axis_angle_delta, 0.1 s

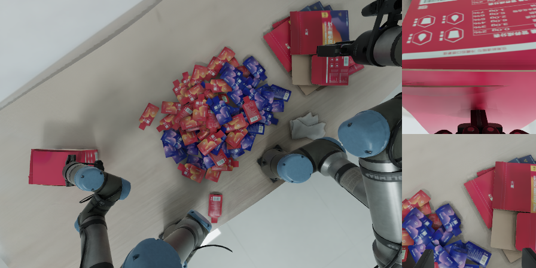R 294 -541 439, 40 -22 -89, -49 -87 0, 87. L 566 454 148, 44 56 -71, -78 62 1, 2. Camera 302 -66 999, 4 -3 -100, -60 -80 0

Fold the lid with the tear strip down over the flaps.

right position: 0.0 0.0 0.0; rotation: 0.09 0.43 -0.90 0.1; gripper: 8.8
left position: -0.1 -0.2 1.5; rotation: 0.13 -0.96 -0.26 0.1; gripper: 1.6
